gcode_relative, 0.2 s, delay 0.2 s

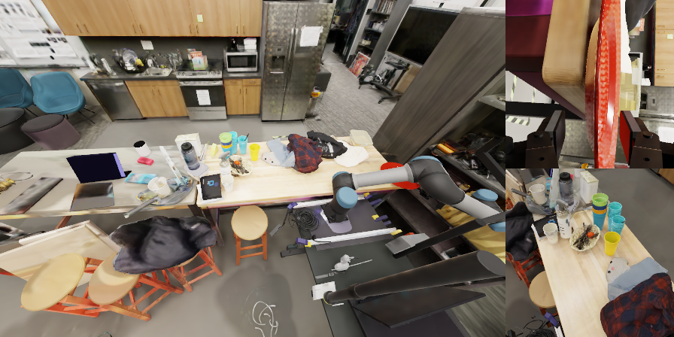R -625 -44 18, 44 -88 -19, 7 -18 98, 40. Camera 662 436 980, -11 -65 -75, -99 16 0

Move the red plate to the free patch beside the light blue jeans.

G91 G1 X1.3 Y-0.7 Z-0.3
